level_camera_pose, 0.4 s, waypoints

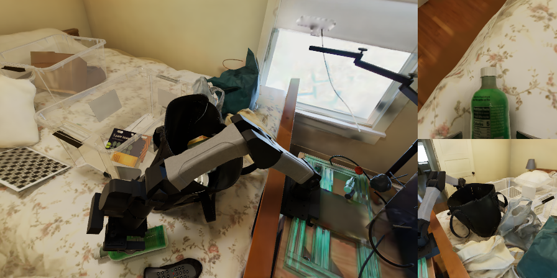R -184 604 270, -53 84 -15, -28 -1 96, 74. Camera 677, 4 63 77, 100 -6 0
R454651318447584485472499596074

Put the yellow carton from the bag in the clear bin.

R473609315440579484474499597074
